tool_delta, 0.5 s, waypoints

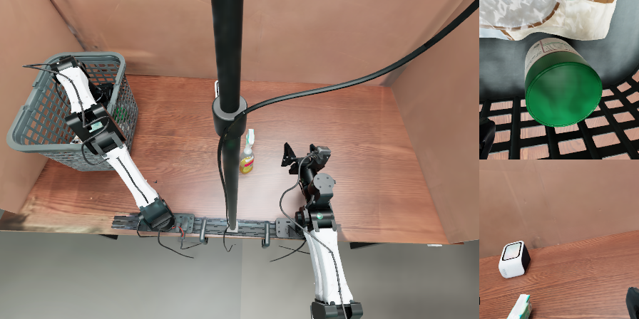R 219 671 394, -13 0 99, 95 29 12, 99. L -501 727 599, 6 97 23, -5 -22 97, 96. Camera 880, 1 89 45, 100 -2 0

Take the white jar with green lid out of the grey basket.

R500500500500500500501 L501498542503499498501
